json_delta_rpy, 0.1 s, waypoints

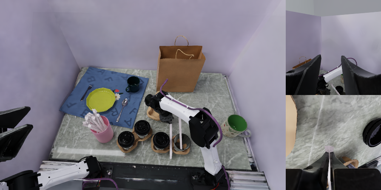R 287 -106 63, 21 -44 -88, -4 -90 44, 4. L 4 287 648, 41 -70 58, -86 -50 0, 41. Camera -120 39 935, 56 3 -83, 5 -100 0

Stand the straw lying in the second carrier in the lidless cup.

{"right": {"position": {"x": 10.5, "y": 1.0, "z": -0.3}, "rotation": {"roll": 0.1, "pitch": 0.4, "yaw": -0.2}, "grip": 0.00}, "left": {"position": {"x": 0.1, "y": -0.4, "z": -0.1}, "rotation": {"roll": 0.6, "pitch": 0.2, "yaw": 0.2}, "grip": 0.46}}
